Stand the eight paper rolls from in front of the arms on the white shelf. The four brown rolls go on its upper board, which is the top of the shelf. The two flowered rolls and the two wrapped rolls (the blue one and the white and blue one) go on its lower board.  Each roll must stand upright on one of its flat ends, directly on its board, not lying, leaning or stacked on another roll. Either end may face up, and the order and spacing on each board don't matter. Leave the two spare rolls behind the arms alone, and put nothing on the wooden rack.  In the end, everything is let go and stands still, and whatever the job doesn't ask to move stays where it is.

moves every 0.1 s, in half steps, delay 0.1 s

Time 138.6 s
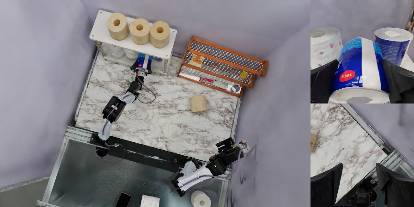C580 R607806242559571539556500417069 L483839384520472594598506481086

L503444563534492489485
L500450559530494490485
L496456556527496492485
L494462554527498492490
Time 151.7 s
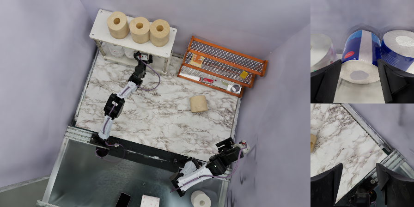C580 R607806242559571539556500417069 L485837402515491598599504485072

L501480510504500501500
L501488510494500501500
L503500510485500504500
L503512507479500503500
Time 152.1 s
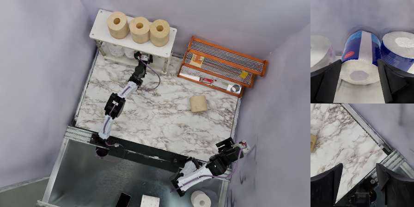C580 R607806242559571539556500417069 L486837403516489598599504485072

L503514505481500503500
L502516500484500502500
L499516494488500502500
L498514488490500503500
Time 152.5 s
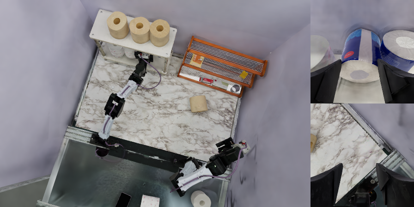C580 R607806242559571539556500417069 L486838404516494599599504485072

L495512479490500503500
L492512473490500503500
L491512464492500503500
L490510460492498503500
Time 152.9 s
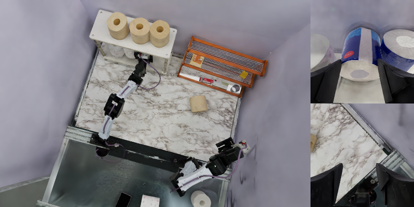C580 R607806242559571539556500417069 L486838403516495599599503484072

L490510458491498505500
L492512456489496506500
L492512458489496506500
L490512460487496506500
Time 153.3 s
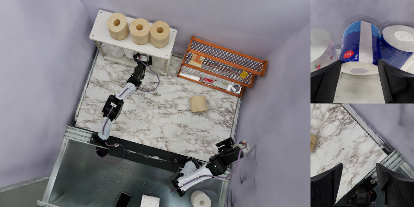C580 R607806242559571539556500417069 L485838399518497598598502482072

L491512464489494506500
L490510468491494505500
L491508476493494505500
L490506482493494505500
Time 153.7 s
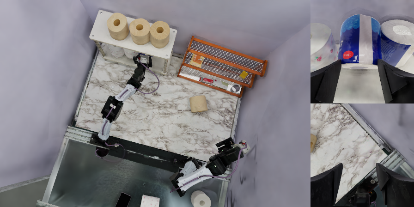C580 R607806242559571539556500417069 L485839395518500598598503482072

L490504486495494505500
L492502487495494503500
L492502489495494503500
L492502489495494503500
L492502489495494503500
L492502489495494503500
L492502489495494503500
L492502489495494503500
L492502489495494505500
L492502489495494503500
L492502489495494503500
L490508484495494503500
L489514480495494503500
L488520474493494505500
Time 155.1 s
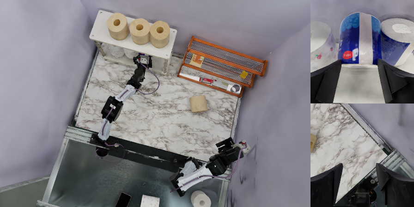C580 R607806242559571539556500417069 L485840394518500598598503482072

L488524470491494505500
L489530468489494506500
L487532468487494506500
L486532470487494506500
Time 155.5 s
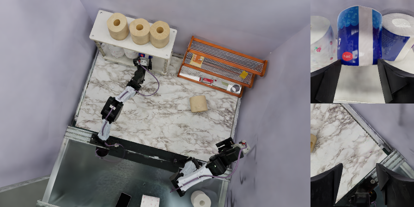C580 R607806242559571539556500417069 L485844391518503598598504482072

L486506474494494501500
L492444489513492492500
L495422493518494490500
L494428489517494492500
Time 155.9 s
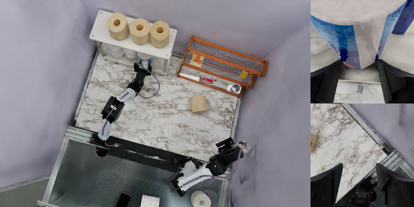C580 R607806242559571539556500417069 L483858386517519597598506481071

L492434485515494496500
L493440481512494498500
L493444481510494497500
L493446479510494499500
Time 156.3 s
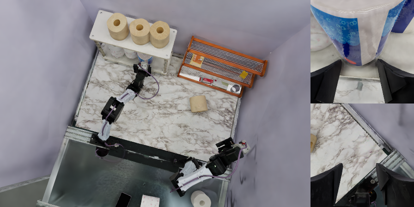C580 R607806242559571539556500417069 L483858385517518597598504481071

L493448477510494499500
L493446477512494500500
L493448477512494498500
L492446485512494498500
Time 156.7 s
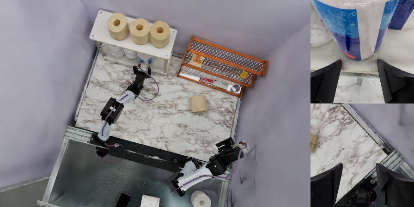C580 R607806242559571539556500417069 L482858382518518597598504481071

L493446491512494500500
L495446495512494500500
L495448495512494500500
L495446495512494500500
L495448495510496499500
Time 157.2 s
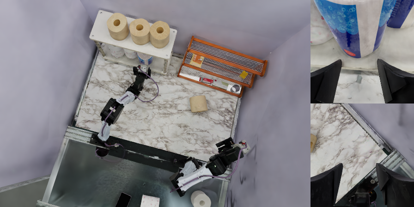C580 R607806242559571539556500417069 L482858380518518597598504481071

L494450497510496499500
L496452501510496497500
L497454508512496498500
L499454510513498496500
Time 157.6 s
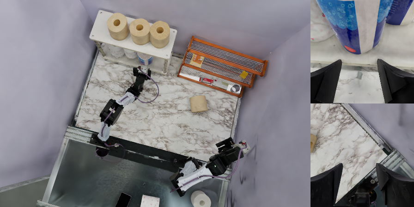C580 R607806242559571539556500417069 L482858378517520597598506482071

L498456512513498494500
L500456512511498492500
L500458512511498492500
L503460510512498490500
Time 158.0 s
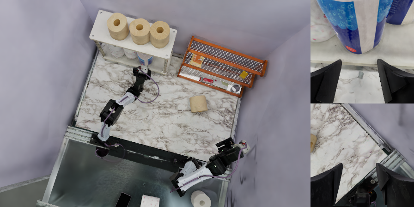C580 R607806242559571539556500417069 L482858378516520597598508482071

L504464511509500491500
L505472509509500491500
L505480507507500493500
L505486505505500495500
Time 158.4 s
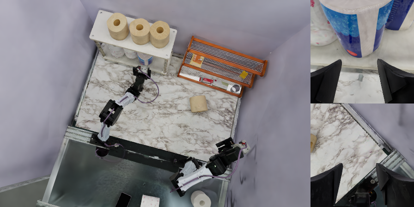C580 R607806242559571539556500417069 L482854379516516597598506483071

L505492505
L504496503
L504498503
L502498502
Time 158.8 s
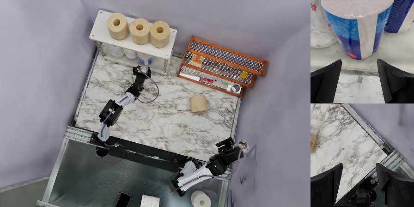C580 R607806242559571539556500417069 L482853379516514598598505483071

hold
hold
hold
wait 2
L500504500
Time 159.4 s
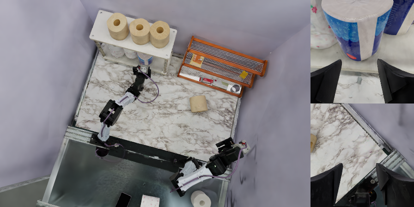C580 R607806242559571539556500417069 L482852379516514598598505483071

L500504500
L506494471501502504500
L513484441507502505500
L544474407514508516500
L576468382521514523500
L609476378523520534500
L617492380524522542500
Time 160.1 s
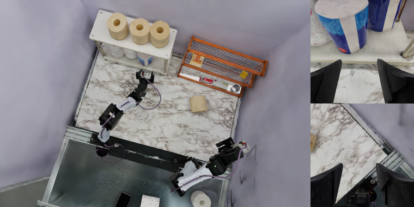C580 R607806242559571539556500417069 L491848367521508597597510478071

L608512384522520554500
L598528383519518561500
L587548377519520578500
L580566370517522589500
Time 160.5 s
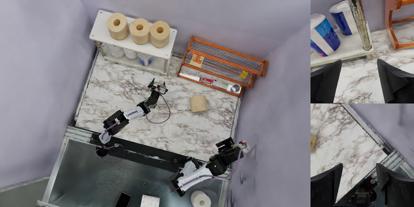C580 R607806242559571539556500417069 L512843347535501594589530467071

L576572366522524600500
L573574363525524607500
L582566368531524604500
L591554374538524599500
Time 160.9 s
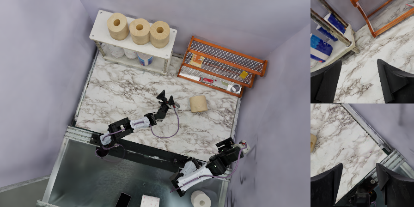C580 R607806242559571539556500417069 L528847324547505588566564460071

L602540382543522581500
L607532388544520569500
L613530393543518553500
L615530393543516541500
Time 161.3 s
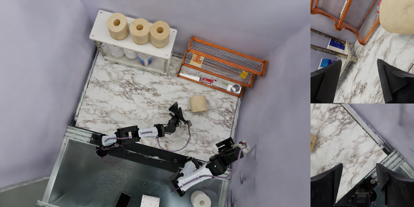C580 R607806242559571539556500417069 L546849304558505581537587468071

L610534399538514530500
L603538402535512521500
L585552430528510514500
L573562454521506509500
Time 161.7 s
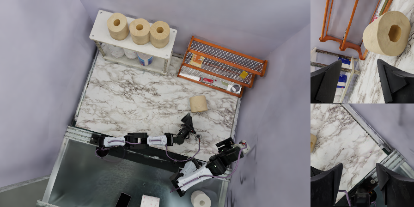C580 R607806242559571539556500417069 L565850286566496575527594481071

L551558499513502510500
L536548530508500511500
L522538542506500513500
L517534547504498513500
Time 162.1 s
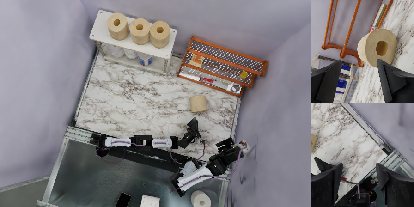C580 R607806242559571539556500417069 L574853283567491574529595486071

L513544532504502515500
L512556514503504519500
L510564499503506521500
L509562495503506521500
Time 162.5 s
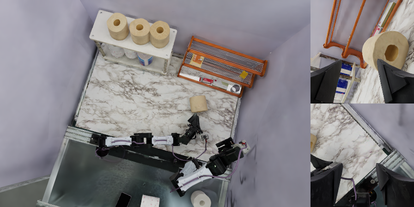C580 R607806242559571539556500417069 L575850289564489576532594487071

L509560495503506519500
L509556495503506519500
L508552497502506516500
L505538497500504512500
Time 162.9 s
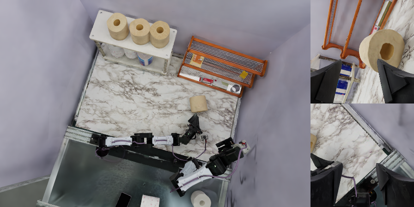C580 R607806242559571539556500417069 L575854288566491575527595487071

L502514498
hold
L498494502
L498492502
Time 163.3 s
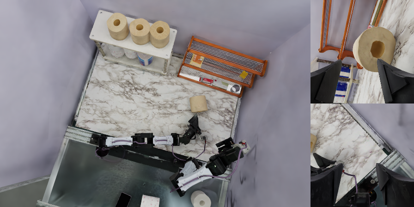C580 R607806242559571539556500417069 L576858288568494573522597487071

L498492502
L498494502
L498494502
L498494502
L498494502
L498494502
L498494502
L506496511501506496500
L515498522501510496500
L522500531501510496500
L525502538501508496500
L524504532501506496500
L524514518
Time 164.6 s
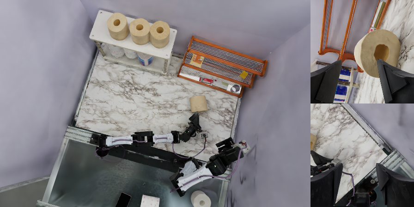C580 R607806242559571539556500417069 L578856293569492572524596487071

L517526509499506504500
L513530506499504506500
L511526508499504504500
L508520511
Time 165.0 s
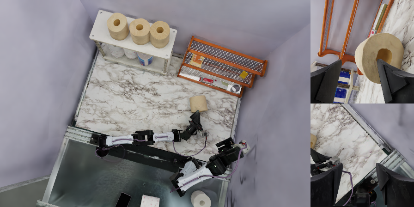C580 R607806242559571539556500417069 L579856294570492571524596487071

L513518522
L518516531
L525516538
L528520543
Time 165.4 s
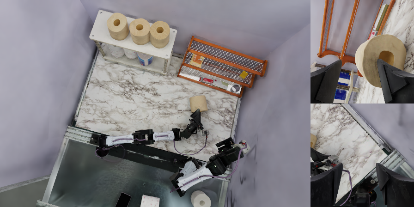C580 R607806242559571539556500417069 L580856297570491571525596487071

L522522542497502506500
L515522539497502506500
L508522527497502506460
L506520517497502504460
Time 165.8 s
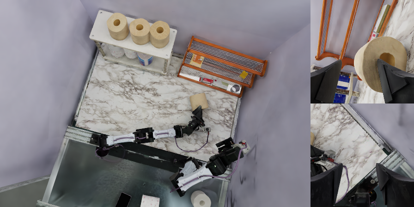C580 R607806242559571539556500417069 L583856302570492571524596487066

L507518507498502502460
L508514501500502500465
L508512501500502500469
L506512501500502500483
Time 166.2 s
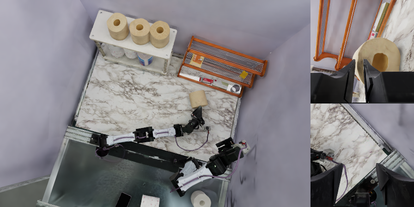C580 R607806242559571539556500417069 L583857304571493571523596486008

L504514501
L502514500
L502510500
L500484502
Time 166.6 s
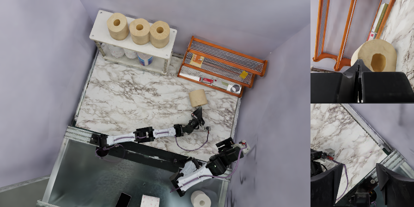C580 R607806242559571539556500417069 L583858304571493570523596486000

L500458502
L500420502
L498384502
L498366502501498494500
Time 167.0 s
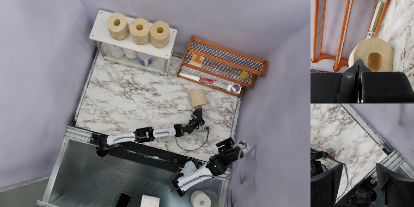C580 R607806242559571539556500417069 L584860304572497570519597486000

L498348502502498488500
L496364501502498484500
L494396501502498488500
L492424501499498492500
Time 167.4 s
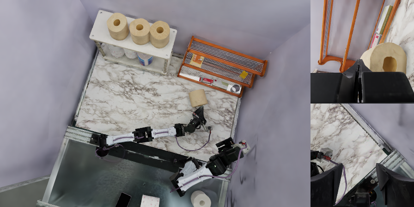C580 R607806242559571539556500417069 L584850304571496570520597486000

L494438501499498494500
L494436501501498492500
L494432501501498490500
L494430501502498488500
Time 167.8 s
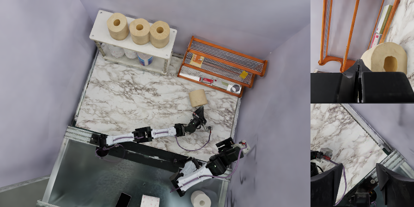C580 R607806242559571539556500417069 L584850304572498570518597485000

L494436501502498488500
L494456501501498492500
L496486499
L498512500
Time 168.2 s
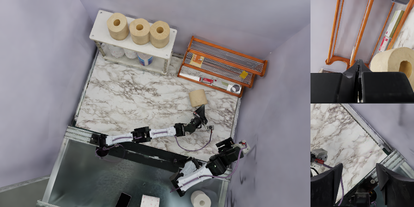C580 R607806242559571539556500417069 L584839304571493570523596486000

L500526500
L502526500
L502524500
L502524500
L502524500
L502524498
L502522500
L502522500
L502520498
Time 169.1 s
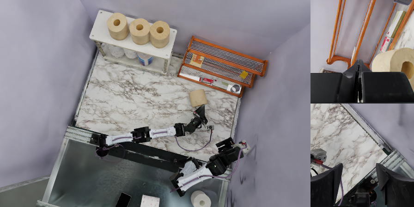C580 R607806242559571539556500417069 L584839304571492570524596486000

L502512498
hold
hold
L500494500
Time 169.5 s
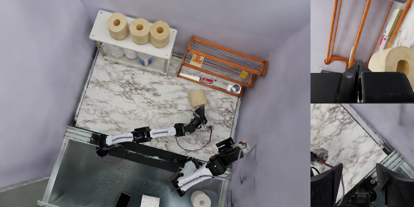C580 R607806242559571539556500417069 L584842304571494570522596486000

L500494500
L500496500
L500494500
L500494500
L500496498
L500496500
L500496500
L481484507480500497500
L463474517458498494500
R504484525521510497500 L409474525427490489500
R509468552541522494500 L360458532406484482500
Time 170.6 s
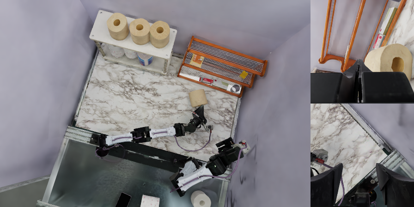C580 R607806242559571539556500417069 L582844304571501570522595477000

R504480598580536493500 L320444526400480477514
R499500629610548494500 L308444514403478474509
R480530639622550508500 L309470490406484478524
R470530637629548517500 L312502470407488486515
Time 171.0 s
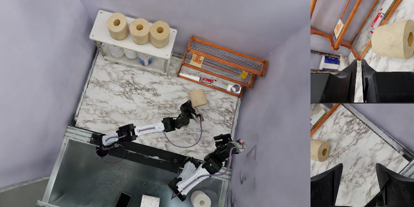C580 R604810254562558552548524416069 L557829310565523573537575444011

R468514639632544525500 L310528456408490493529
R463510640632540536500 L305530451408486497518
R457502631633534544500 L299526450411478497529
R452494622634530552500 L297522450415472498518
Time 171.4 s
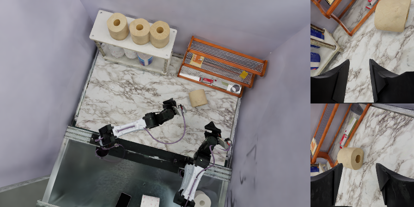C580 R593824273562537569532568434069 L530824309562544565548545424043

R449488598633524558500 L297526450423470501521
R446484579634516564500 L299534452428470506510
R453494556620510562500 L302538455438476507507
R460502539610502561500 L306540455446480508500
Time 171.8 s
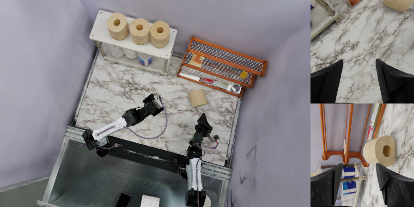C580 R582836288559518578508596472069 L502819308556559559562517424066

R480518529576504544500 L321542456460488508500
R497534524548504529500 L339540454469494508500
R510552518524504518500 L367540458479496505500
R516550513509504507500 L388542463485498506500
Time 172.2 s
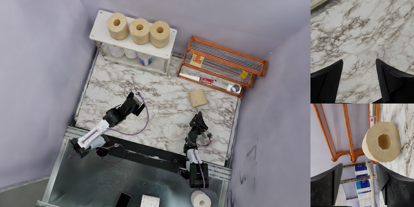C580 R578850293558515580490599489069 L475818307550566557572505431066

R523516524512502504500 L430542469489502506500
R528500532512502502500 L461540474489506508500
R527482538516500502500 L487538478489510508500
R520472543516500500500 L493540481488510510500
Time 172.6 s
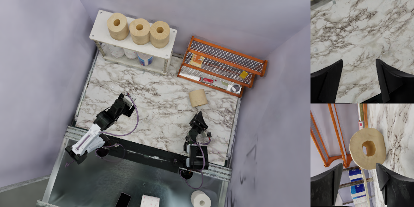C580 R581859295559518579487598488069 L464818305549565558574503433066

R511476532514498500500 L492540483488508510500
R506482517508498499500 L490540482488506510500
R503486508506498501500 L490536484491504509500
R503488507 L494524489493504507500
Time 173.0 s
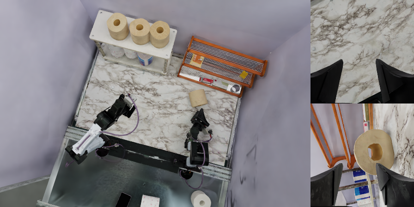C580 R583857299559515580487599492069 L464821304549568555573503431066

R503488507 L497510495
R505488505
R505488505
R503490505 L502496502
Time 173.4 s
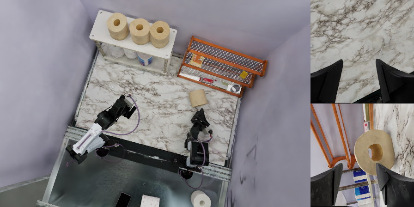C580 R583857300559514580486599492069 L463824303548571552571503430066

R499492504 L502496502
R500494502 L502496502
R500494500 L502496502
R500496500 L502496502
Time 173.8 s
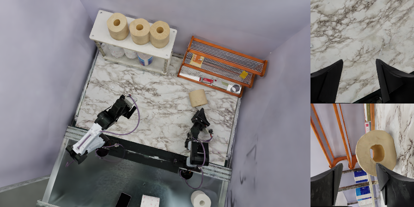C580 R583856300559514580486599493069 L463824303548571552571503430066

R500496500 L502496502
L502496502
L502496502
L502496502
R507500507 L502496502
R514506516 L502496502
R521510523 L502496502
R521520525 L502496502
R514528518 L502496502
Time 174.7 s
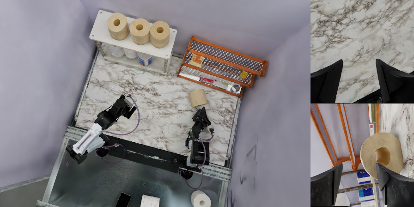C580 R586854302560511580486599496069 L463824303548571552571503430066

R508526513 L502496502
R501522510 L502496502
R498520512 L502496502
R496520512494500499500 L502496502
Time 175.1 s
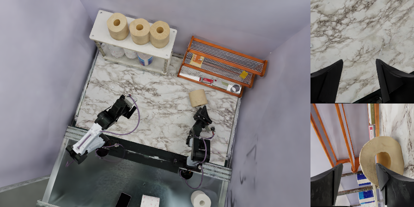C580 R587855305559511580486599497069 L463824303548571552571503430066

R496522512494500499500 L502496502
R497524508492500499500 L502496502
R498526502492500499500 L502496500
R498524500492500499500
